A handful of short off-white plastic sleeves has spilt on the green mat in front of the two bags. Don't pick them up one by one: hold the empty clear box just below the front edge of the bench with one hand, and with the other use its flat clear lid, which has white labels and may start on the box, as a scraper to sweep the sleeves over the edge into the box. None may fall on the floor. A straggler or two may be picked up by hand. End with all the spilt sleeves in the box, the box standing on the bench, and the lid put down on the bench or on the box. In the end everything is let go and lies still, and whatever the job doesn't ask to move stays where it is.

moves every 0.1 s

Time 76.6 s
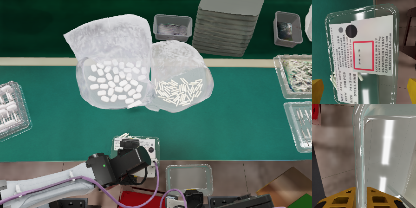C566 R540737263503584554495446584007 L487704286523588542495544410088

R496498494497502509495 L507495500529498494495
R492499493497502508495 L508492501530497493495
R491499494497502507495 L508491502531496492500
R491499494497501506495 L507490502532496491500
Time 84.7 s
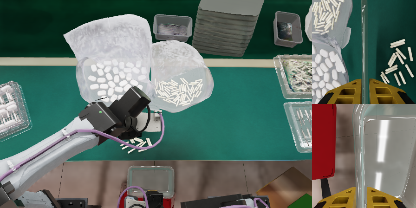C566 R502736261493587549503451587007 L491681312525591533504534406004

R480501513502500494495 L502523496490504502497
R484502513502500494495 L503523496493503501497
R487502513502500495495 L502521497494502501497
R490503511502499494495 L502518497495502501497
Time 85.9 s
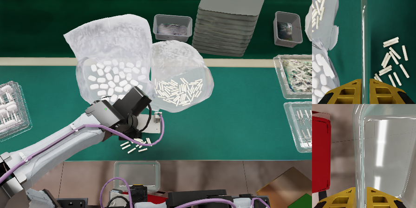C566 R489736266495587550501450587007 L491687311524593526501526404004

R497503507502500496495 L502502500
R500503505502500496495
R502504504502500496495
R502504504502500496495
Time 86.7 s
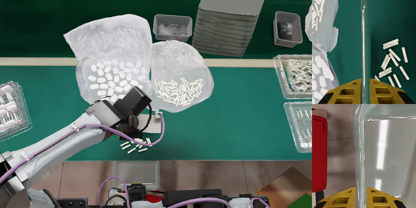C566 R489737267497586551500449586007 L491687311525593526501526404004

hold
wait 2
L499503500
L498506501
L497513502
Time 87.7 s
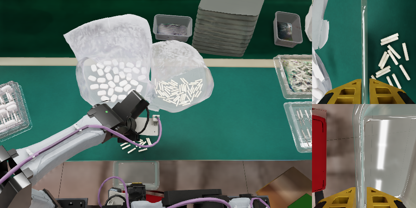C566 R489737267498586552499448586007 L489694310523594524502525403004

L504506498502501498497
L504506493
L504508488
L503508481
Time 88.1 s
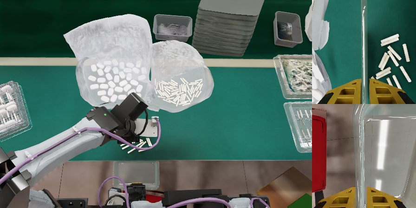C566 R489737267498586552499448586007 L489694310525593527502527404004

L503509474
L502508467
L502508461496500500497
L501508456494500500497
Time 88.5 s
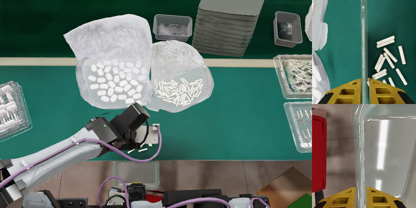C566 R489737267498586552499448586007 L490695306525591533502533406004

L501507455493501500497
L499505455493500500496
L497505455493500501496
L495504456492499501496
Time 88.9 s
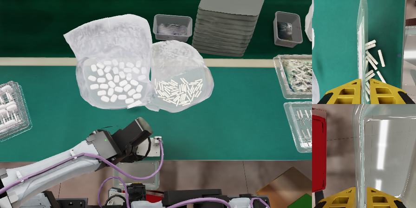C566 R489737267498586552499448586007 L492696297527591532501533406004

L494503458492499501496
L492503461491498502496
L491503462491498502496
L491502462490497502496
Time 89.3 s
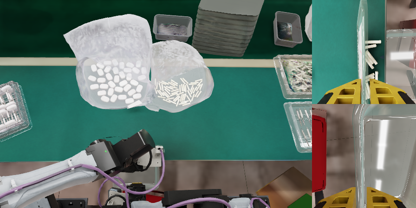C566 R489737267498586552499448586007 L493695289528591531500532405004

L490502461490497502496
L489501462490497503496
L488500464490497503496
L488497468490497503496
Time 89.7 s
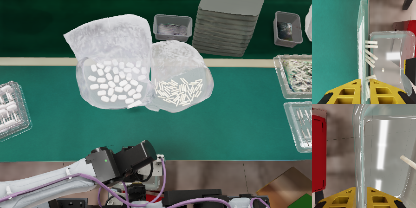C566 R489737267498586552499448586007 L493695282528592527501528404004

L488494472490498503496
L488490477491498503496
L489487480493499503496
L490479483494499503496
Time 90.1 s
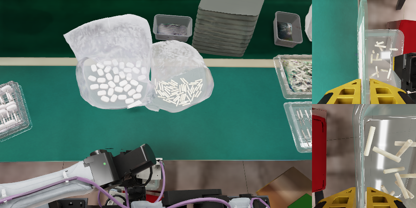C566 R489737267498586552499448586006 L492694278527594522501523403004

L492472486496500502496
L496467490
L499466493
L499473494
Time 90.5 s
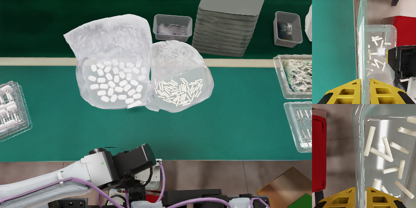C566 R489737267498586552499448586007 L491690276524595520501520402004

L498480494
L499484494
L500483495
L501483495500499497496
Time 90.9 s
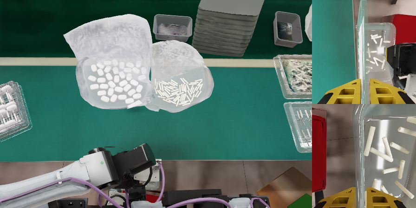C566 R489737267498586552499448586007 L490689276523596519500519402004

L502483495500499497496
L502485497500499497496
L501491498
L499497499
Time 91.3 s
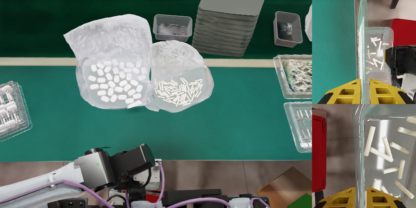C566 R489737267498586552499448586007 L490685275525595519502520402004

hold
hold
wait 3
R500500493 L494501508502501499496
R500500487 L486503516504501499496
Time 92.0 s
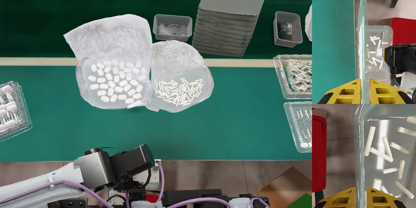C566 R489737267498586552499448586006 L490685275525595519502520402004

R500498479 L476506526506501500496
R500496473 L468511533508501501496
R500494470499501500495 L467515536509502501496
R499494477 L477513527508503501496
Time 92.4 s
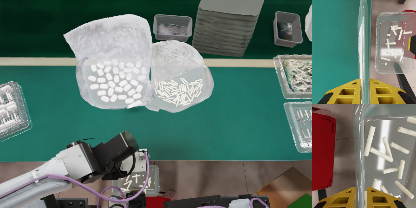C566 R489737261496585552498448585007 L480686283524594525505524403004

R502484484498503500495 L479511528509504500496
R505474488497503500495 L478510531510505500496
R505464488496503500495 L472512536510504500496
R501462487496502502495 L477511529509504500496
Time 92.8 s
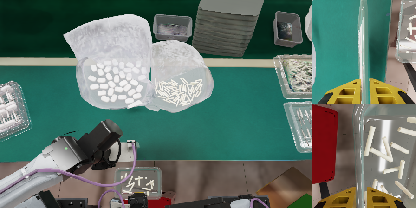C566 R492734259500586552497448586007 L471687292523592532506531405004

R499452488495501504495 L480511528509506500496
R501447489494501504495 L479511529509506500496
R505441491493501503495 L474512534510505500496
R505451492494501502495 L481510527509505500496
